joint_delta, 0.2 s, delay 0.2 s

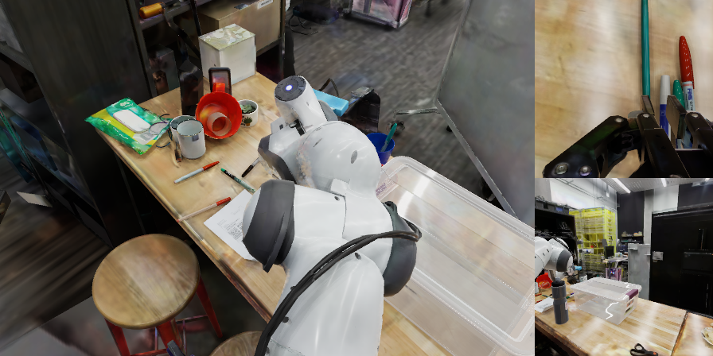R joints 27 58 19 -65 -49 141 -124, 687 522 41, 48 8 -87, 19 -98 1, 20. Camera 2 -9 807, 47 52 -71, 74 -68 0

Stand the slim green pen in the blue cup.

R512567501591508495469499
